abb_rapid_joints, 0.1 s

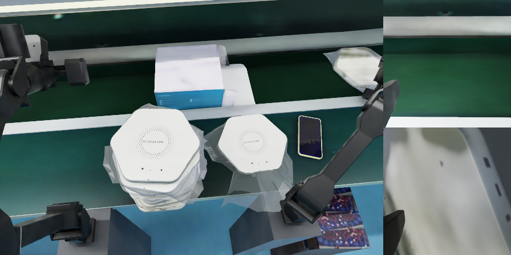R joints -48 147 123 -25 -11 77, 456 -761 34, 57 -34 -75, -64 39 -66, 85. L joints 0 70 73 -43 0 0, 355 308 288, 77 1 -64, 1 -100 -1, 86. Camera -124 2 764, 50 -4 -86, -9 -100 0
T_ROB_R: MoveAbsJ [-48.0,147.4,123.1,-25.4,-11.3,77.2], vmax, fine, tool0;
T_ROB_R: g_MoveTo 85.2;
T_ROB_L: MoveAbsJ [0.2,70.1,73.0,-42.6,-0.3,0.3], vmax, fine, tool0;
T_ROB_L: g_MoveTo 86.0;

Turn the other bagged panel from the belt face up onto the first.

T_ROB_R: MoveAbsJ [-47.6,147.7,123.4,-25.3,-11.0,77.8], vmax, fine, tool0;
T_ROB_R: g_MoveTo 85.9;
